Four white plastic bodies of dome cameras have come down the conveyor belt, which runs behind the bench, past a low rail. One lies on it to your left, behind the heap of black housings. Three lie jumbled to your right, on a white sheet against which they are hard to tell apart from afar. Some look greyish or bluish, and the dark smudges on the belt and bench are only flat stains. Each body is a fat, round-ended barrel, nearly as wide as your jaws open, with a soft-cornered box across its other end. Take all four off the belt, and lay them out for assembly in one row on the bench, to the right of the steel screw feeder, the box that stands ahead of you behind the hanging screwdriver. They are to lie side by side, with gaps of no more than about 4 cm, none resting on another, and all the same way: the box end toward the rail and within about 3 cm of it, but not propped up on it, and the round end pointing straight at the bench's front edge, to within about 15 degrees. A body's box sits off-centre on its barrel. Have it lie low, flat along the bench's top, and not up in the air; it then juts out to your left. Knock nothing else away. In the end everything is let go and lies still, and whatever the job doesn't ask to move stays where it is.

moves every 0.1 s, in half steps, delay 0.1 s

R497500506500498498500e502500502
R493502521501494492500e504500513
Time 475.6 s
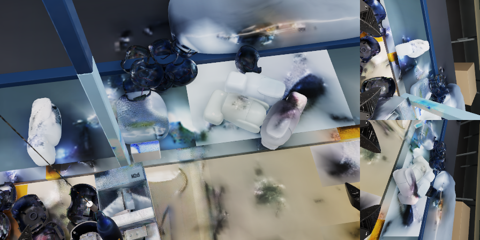C564 R596696310457556571586501551093e577691206 L407697284511557581599501487093e434689168

R483504544503486482500e510498526
R471504564506478473500e516496537
R459504580508472463500e521492548
R449504591509468455500e523488556
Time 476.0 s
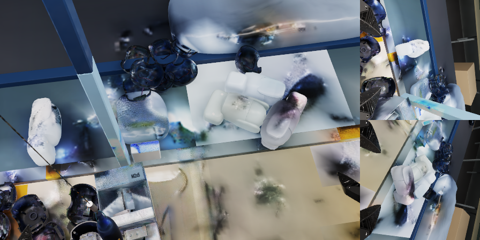C564 R593697320459561568579486560093e580690211 L407697284511557581599501487093e434689168

R437504599510460449500e526484565
R429506600511456443500e529480570
R423510597512452437500e529474572
R418516590513448433500e529470570
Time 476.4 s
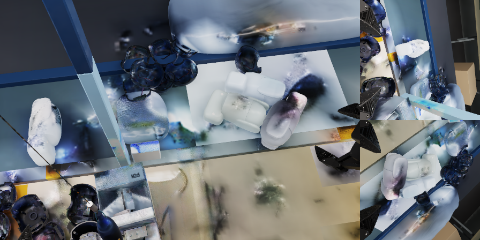C564 R581698339466570563548455576093e585687223 L407697284511557581599501487093e434689168

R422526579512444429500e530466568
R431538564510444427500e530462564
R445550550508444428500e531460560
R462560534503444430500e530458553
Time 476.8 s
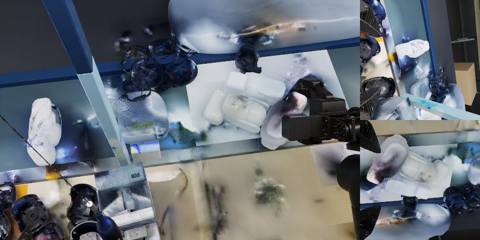C564 R567704354481579559488439578093e591680236 L407697284511557581599501487093e434689168

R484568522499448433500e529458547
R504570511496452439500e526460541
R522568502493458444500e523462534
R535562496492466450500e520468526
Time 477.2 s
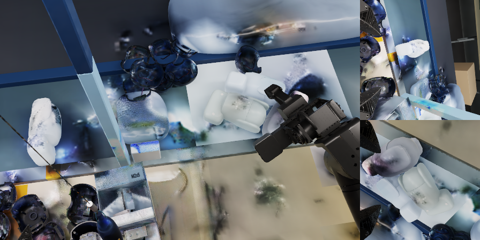C564 R564717358498584554436457564093e596672245 L407697284511557581599501487093e434689168

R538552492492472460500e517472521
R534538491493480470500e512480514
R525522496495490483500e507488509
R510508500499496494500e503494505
